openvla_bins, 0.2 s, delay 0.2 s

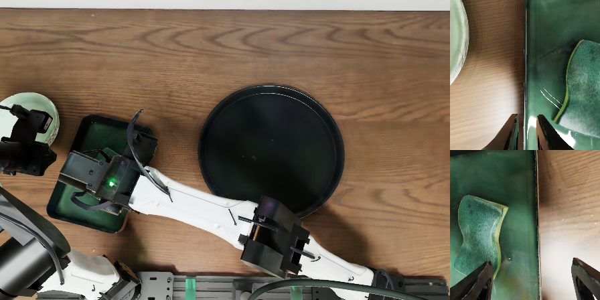R -200 54 813, -13 -7 99, 94 31 15, 56. L -392 14 833, 21 2 98, 96 18 -21, 14. Camera 899, -1 -32 -95

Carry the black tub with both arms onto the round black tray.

128 128 128 128 128 128 149 128 128 128 128 128 128 38
